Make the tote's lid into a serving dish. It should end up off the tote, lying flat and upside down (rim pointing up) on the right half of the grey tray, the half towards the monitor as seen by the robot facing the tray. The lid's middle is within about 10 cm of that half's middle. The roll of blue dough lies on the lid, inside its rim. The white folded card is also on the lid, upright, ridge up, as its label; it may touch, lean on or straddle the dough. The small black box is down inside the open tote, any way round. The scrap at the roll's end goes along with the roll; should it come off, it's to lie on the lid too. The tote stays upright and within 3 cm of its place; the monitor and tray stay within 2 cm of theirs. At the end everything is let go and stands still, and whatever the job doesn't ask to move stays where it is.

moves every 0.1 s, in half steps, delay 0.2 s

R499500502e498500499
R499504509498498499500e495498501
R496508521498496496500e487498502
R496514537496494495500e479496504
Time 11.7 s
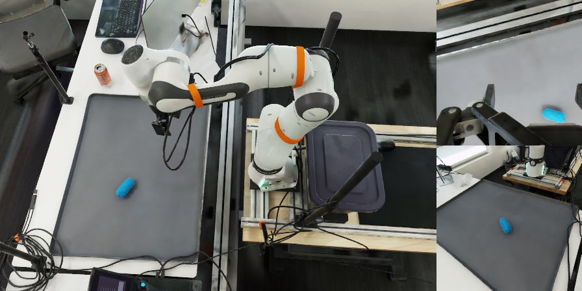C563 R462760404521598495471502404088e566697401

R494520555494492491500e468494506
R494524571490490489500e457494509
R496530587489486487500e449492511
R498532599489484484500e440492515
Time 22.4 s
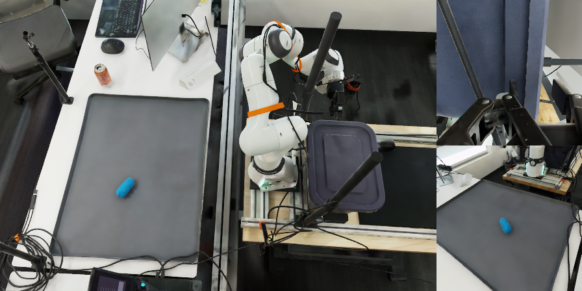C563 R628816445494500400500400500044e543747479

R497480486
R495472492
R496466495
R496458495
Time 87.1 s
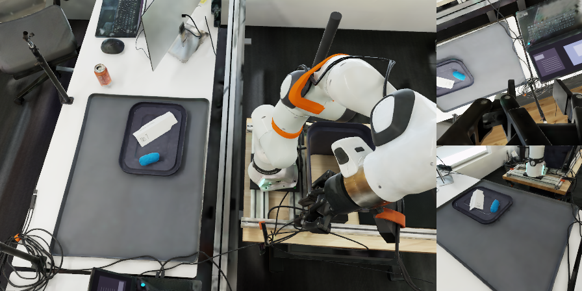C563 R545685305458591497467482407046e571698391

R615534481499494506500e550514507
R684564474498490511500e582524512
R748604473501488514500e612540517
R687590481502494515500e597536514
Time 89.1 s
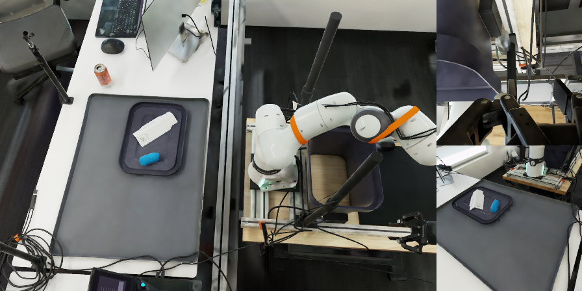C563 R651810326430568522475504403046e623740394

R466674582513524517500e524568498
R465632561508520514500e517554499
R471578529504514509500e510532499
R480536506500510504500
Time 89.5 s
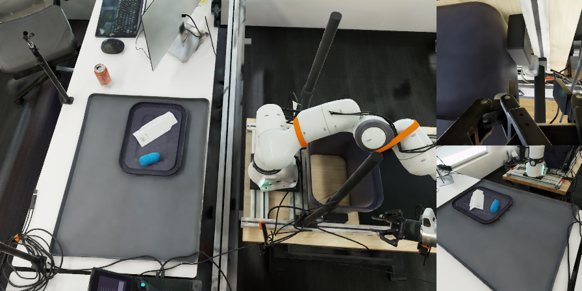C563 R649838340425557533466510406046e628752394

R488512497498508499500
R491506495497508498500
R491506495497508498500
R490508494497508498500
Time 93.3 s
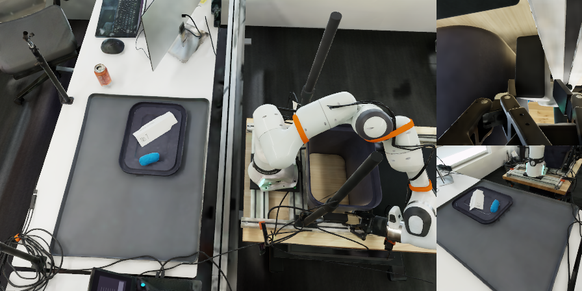C563 R632857350425555536461506408046e629754406

R493504507507498497500
R494502506505498499500
R494500506505498499460
R494500506505498499460
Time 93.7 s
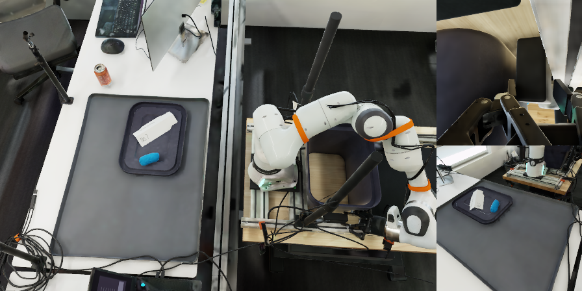C563 R631858350425556536461506408046e629754407

R494500506505498499460
R498500503503500499465
R500502500502500501469
R500502500502500501469
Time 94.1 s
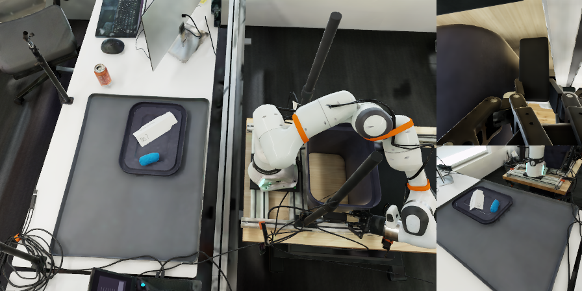C563 R630858351425555537461508408031e629753407

R500502500500500500469
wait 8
R513498498499492502490
R525496497497484501490
R541490494495474501490
R556486492492464502490
R565480490492464502490
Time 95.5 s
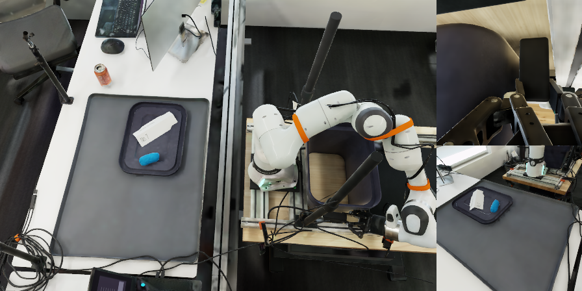C563 R631858351425556535463509407030e629753408

R565472486492466502490
R566460477493470500490
R569450472492474498490
R574434463494478494490
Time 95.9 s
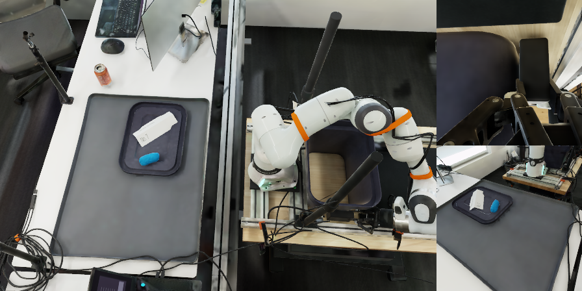C563 R639857353422558523477507403029e628753412

R578418461497482493490
R569402448502480492490
R559390438509478494490
R547380416516472493490
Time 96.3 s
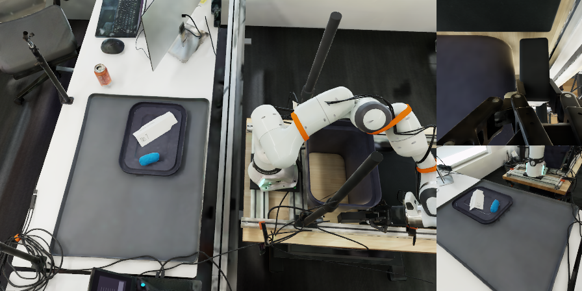C563 R650852350423562514487507401029e628753413

R539372397520468494473
R531366381524462496473
R526364377528460496473
R516362390530458497490
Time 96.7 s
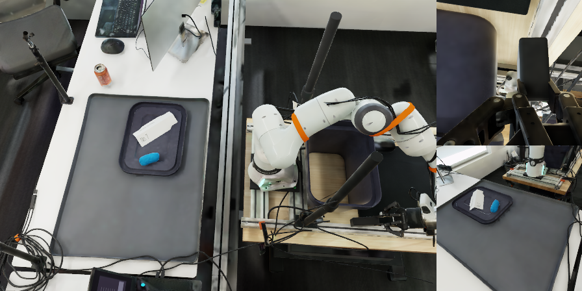C563 R656838340425566509502516401027e627749407

R511362406532458498490
R500358434533460499490
R494354459535460500490
R484350492538462500490
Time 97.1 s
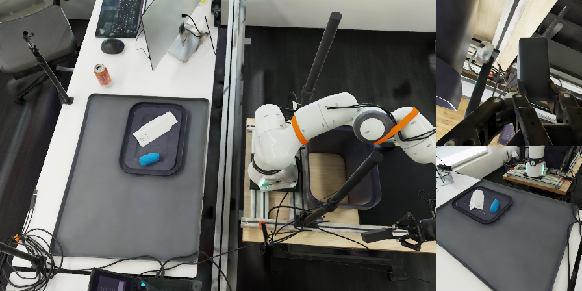C563 R658822325427568505523531408027e625744398

R474348519539464501490
R463350550539468501490
R455354573539472501490
R450378586535476500490
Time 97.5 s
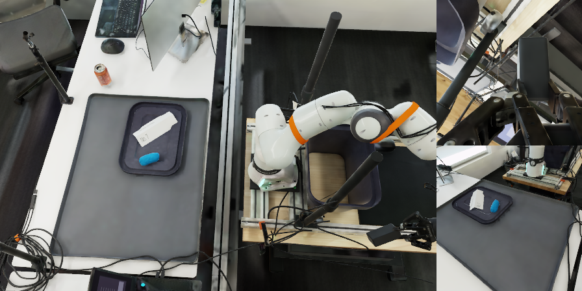C563 R656803323427568505540549422027e621736397

R446402589532478498490
R444422585529480499490
R453444558519486500490
R452458560520486498490
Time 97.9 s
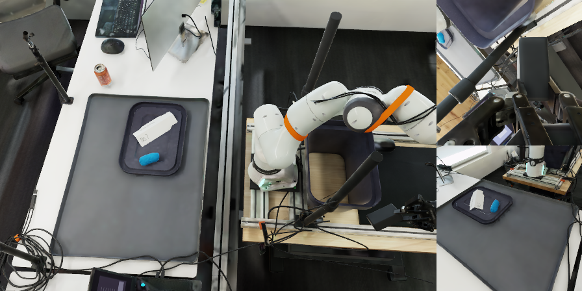C563 R651788335427568509549561438027e613724401

R449468565522484495490
R447472568523482493490
R447480575523480486490
R449490576523480481490
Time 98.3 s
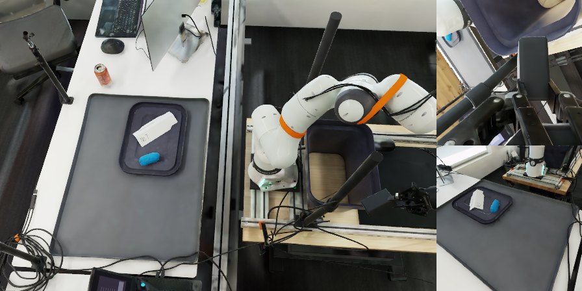C563 R646784346428568514555567450027e604716404

R450496570521480480490
R448508569522482479490
R448518569523482477490
R450522566521484478490
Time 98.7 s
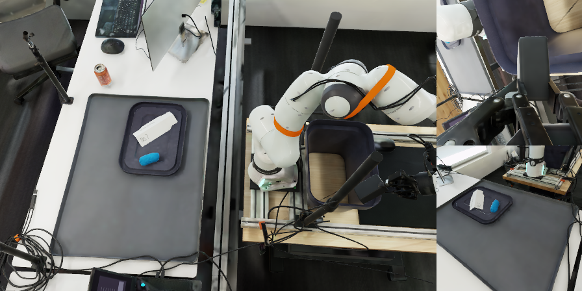C563 R641784358432572517564569465027e592706405

R453528565520484475490
R457534567518484474490
R460534565518486474490
R460538565518488474490
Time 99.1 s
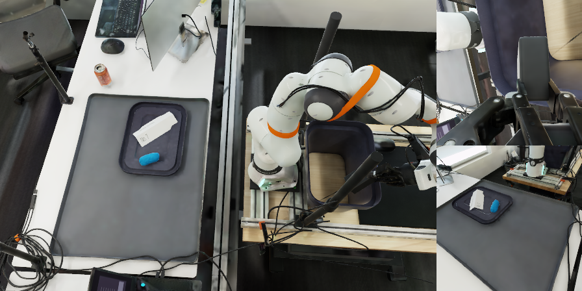C563 R636790370438576522573565480027e577700401

R461542563517490473490
R464544560517490473490
R465546561517490473490
R468550560517488473490
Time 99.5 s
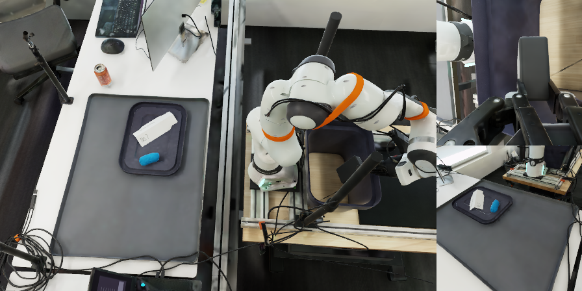C563 R631798381446580527582557494027e563697394

R469552558517488473490
R479534539511490478490
R481536535511490478490
R484542537512488477490
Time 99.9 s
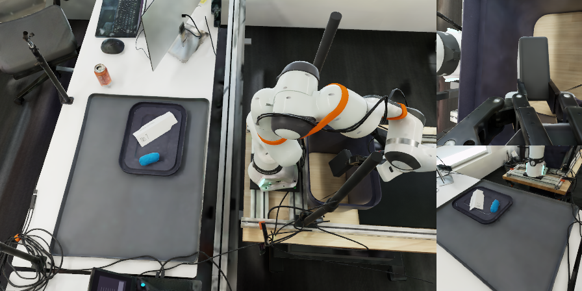C563 R626807392454582533588548504027e552697387

R486548538512488477490
R485558540512488477490
R487564541513488475490
R494548529510492480490
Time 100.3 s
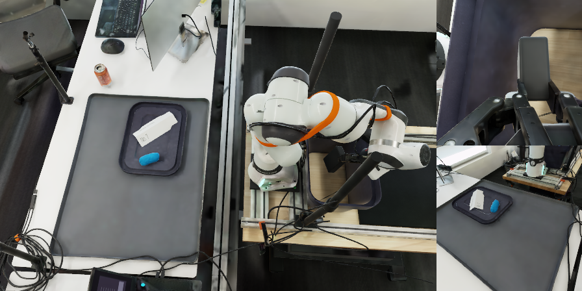C563 R623815399461584537592538512027e546698383

R497554524509492482490
R502562520507492481490
R506552513506496483490
R509556505504496486490
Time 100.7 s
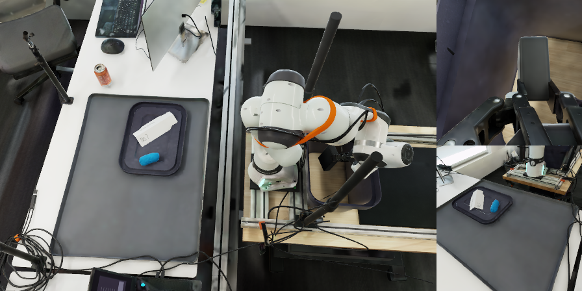C563 R620825404467586538594528519027e544699381

R512556496500498488490
R516558489499498490490
R517546484497498493490
R518540483496498495490
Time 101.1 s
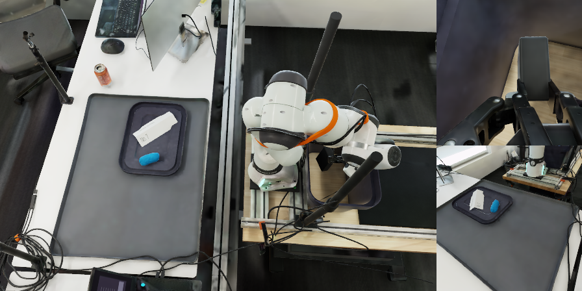C563 R619834407472588540595520523027e545699381

R519536481496498495490
R519532484496498495490
R518530483496500495490
R518526483496500495490
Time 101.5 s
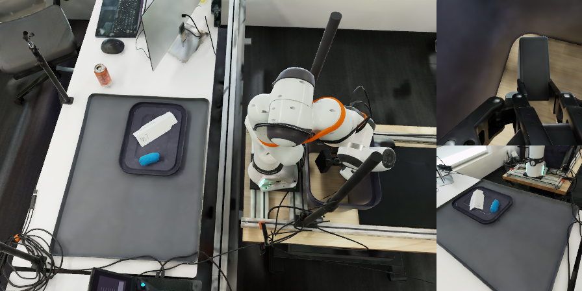C563 R619840407474588539596517524027e550698383

R518522483
R518522483
R518520483496500495490
R516518482
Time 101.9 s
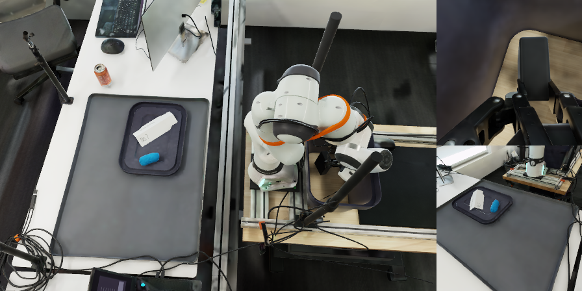C563 R619843407476589538596516525027e554697385

R516512482e524498522
R517506484
R517502484
R517500484
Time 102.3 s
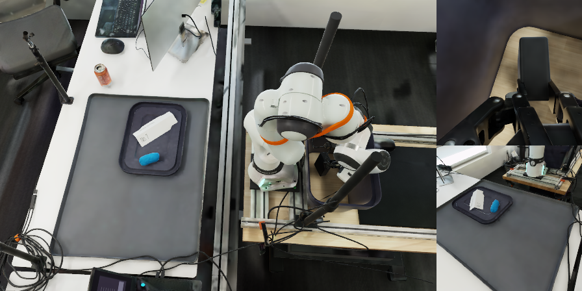C563 R619846407477590538596514525027e557697387

R517498484
R516498486
R514498488
R511498490
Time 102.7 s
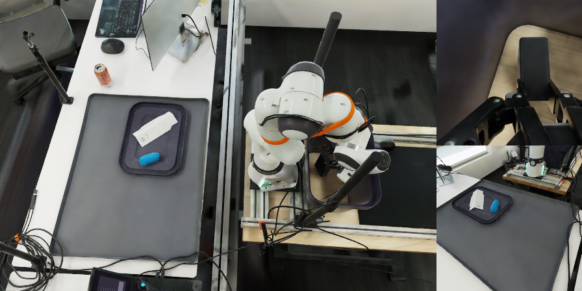C563 R620846406477590537596514525027e557697387

R504498493
hold
hold
R496498502
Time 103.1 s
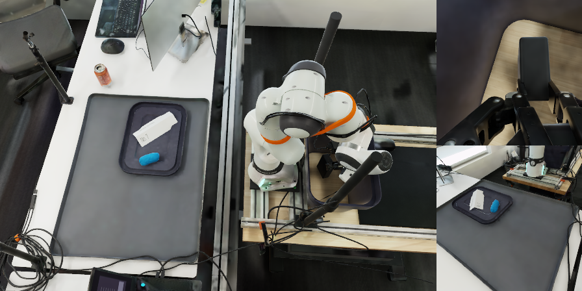C563 R622846405478591536596514524027e558697388

R496498502
R496498502
R496498502
R498498503
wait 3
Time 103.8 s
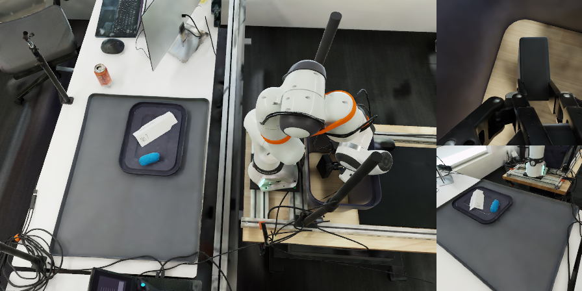C563 R622846405477590536596514524027e559697389

hold
R502498501500500500525
R502498501500500500525
R502498501500500500525
R502498501500500500518
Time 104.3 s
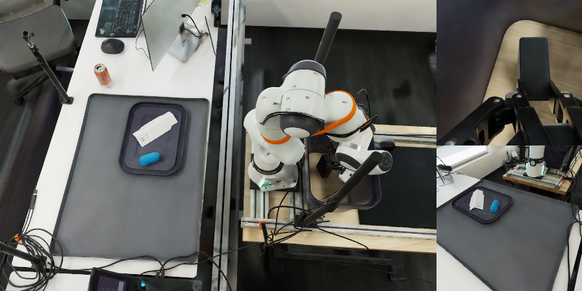C563 R621846405477590536596514524030e559697389

R500500500500500500509
hold
hold
hold
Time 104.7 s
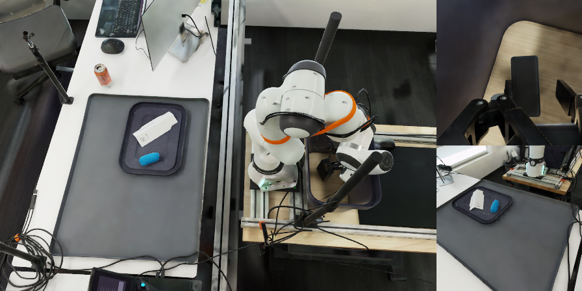C563 R622846405477590537596514525052e558697388

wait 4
R502482492
R508462484
R516426470
R526394462
R528368461
R527352463
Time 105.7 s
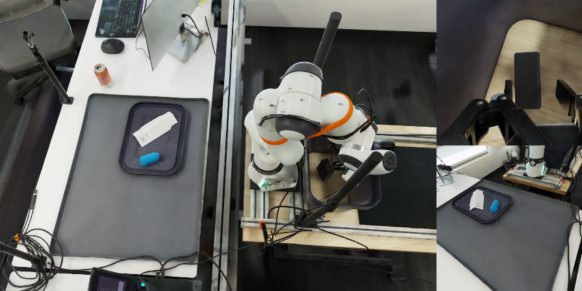C563 R622841402475590536595516526052e554697386

R523348467
R519348469
R513362471
R512378472
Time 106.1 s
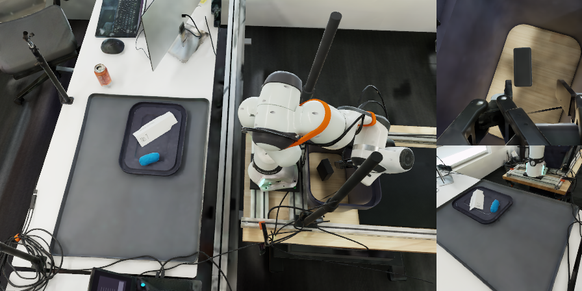C563 R626820397476589538595515526052e539700380

R508422479
R505460484495502501500
R502488489493502503500
R501500491493502503500
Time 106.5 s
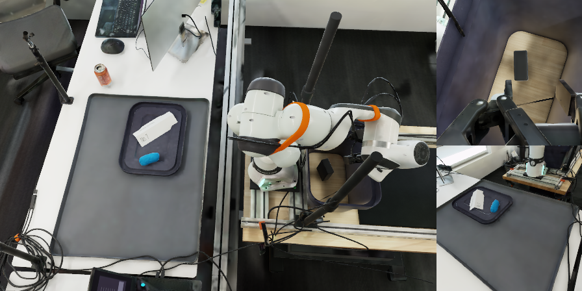C563 R628803395478589539596513526052e530702377

R501502491493502503500
R503502490492502502500
R502502492495500501500
R503500495
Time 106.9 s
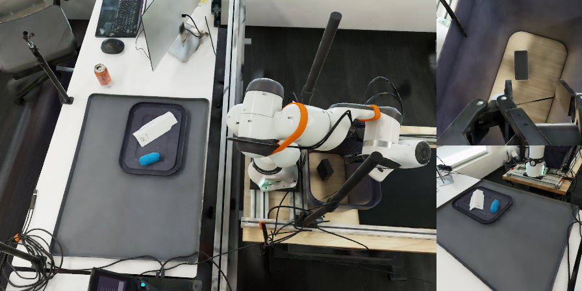C563 R628802394478589539596513525052e529703377

R502500497
hold
hold
hold
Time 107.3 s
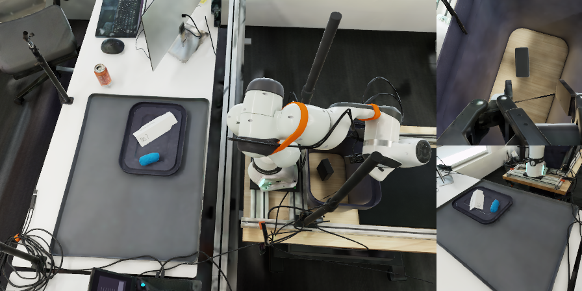C563 R628802393477590537596514525052e529702377

hold
hold
hold
hold
